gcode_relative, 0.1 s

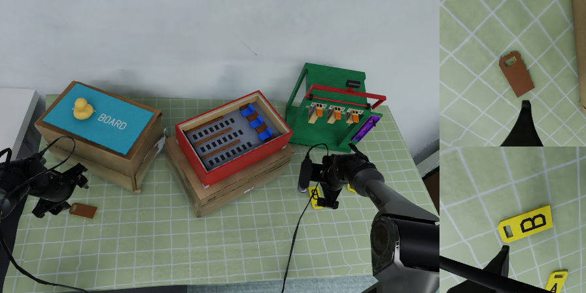R 351 -370 73, 21 -17 -96, 95 -20 24, 91. L 283 303 109, 21 -9 -97, 77 -60 22, 55. Camera 5 2 849, 51 -7 -86, 1 -100 9

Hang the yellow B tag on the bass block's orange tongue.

T1 G91 G1 X-0.8 Y1.9 Z-2.9 A-0.6 B2.5 C3.1 S91.6
T2 G91 G1 X-1.0 Y0.7 Z-6.1 A-1.6 B2.5 C2.7 S55.4
